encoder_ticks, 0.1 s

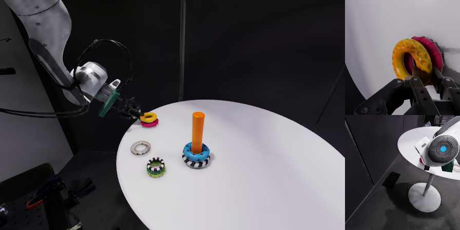R joints 19 31 11 -117 -86 131 47, 602 193 52, 59 -47 -66, -53 40 -75, 24. Camera 252 -417 428, 60 64 -48, 72 -69 -2
2259,2402,2178,712,1069,3540,2585,24

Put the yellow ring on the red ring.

2270,2419,2172,725,1048,3520,2615,0
